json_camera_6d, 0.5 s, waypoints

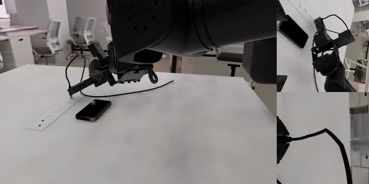R -274 -7 891, -86 38 35, 22 -35 91, 15. L -56 -47 593, -23 19 95, 96 -9 25, 99. Camera 362, 0 -93 -37
{"right": {"position": [-0.274, -0.007, 0.891], "rotation": [-0.465, -0.857, -0.221, 0.217, -0.353, 0.910], "gripper": 0.015}, "left": {"position": [-0.056, -0.047, 0.593], "rotation": [-0.138, -0.977, 0.161, 0.963, -0.094, 0.251], "gripper": 0.099}}

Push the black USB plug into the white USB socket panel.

{"right": {"position": [-0.270, -0.004, 0.895], "rotation": [-0.459, -0.860, -0.224, 0.216, -0.353, 0.911], "gripper": 0.000}, "left": {"position": [-0.056, -0.047, 0.592], "rotation": [-0.138, -0.977, 0.162, 0.963, -0.094, 0.252], "gripper": 0.100}}
